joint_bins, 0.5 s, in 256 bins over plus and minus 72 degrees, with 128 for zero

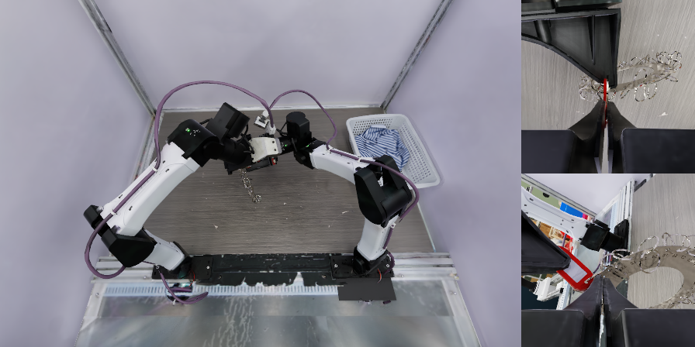R joints 32 108 73 21 -74 41, 272 65 226, -28 96 -6, 56 11 -82, 2. L joints -42 87 100 -70 7 39, 254 77 270, 31 -45 -84, -95 -19 -25, 3. Camera -112 15 856, 49 2 -87, 0 -100 -3

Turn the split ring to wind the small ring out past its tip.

127 129 129 128 128 128 0 127 128 128 128 128 128 0
